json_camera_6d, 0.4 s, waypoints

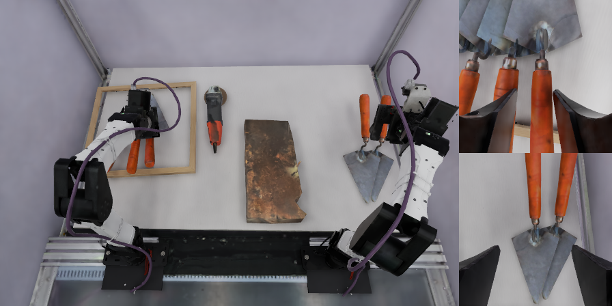R 469 -70 870, 10 -40 91, 99 8 -7, 88. L -291 -71 1026, -19 -13 97, 98 -10 17, 46. Camera 964, -3 -47 -88
{"right": {"position": [0.469, -0.070, 0.870], "rotation": [0.046, -0.915, -0.401, 0.994, 0.081, -0.071], "gripper": 0.088}, "left": {"position": [-0.291, -0.071, 1.026], "rotation": [-0.074, -0.987, -0.142, 0.980, -0.098, 0.175], "gripper": 0.046}}

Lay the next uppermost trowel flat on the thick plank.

{"right": {"position": [0.469, -0.070, 0.870], "rotation": [0.045, -0.915, -0.401, 0.994, 0.080, -0.071], "gripper": 0.087}, "left": {"position": [-0.285, -0.054, 1.061], "rotation": [-0.070, -0.989, -0.130, 0.979, -0.093, 0.180], "gripper": 0.045}}
